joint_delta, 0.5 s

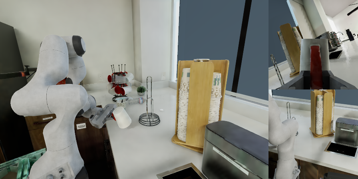R joints 69 36 -10 -135 -54 86 -124, 312 149 121, 42 -91 6, -83 -41 -37, 16. Camera -14 -582 506, 55 80 -26, 82 -58 -4

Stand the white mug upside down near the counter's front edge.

R428498494512440586315484
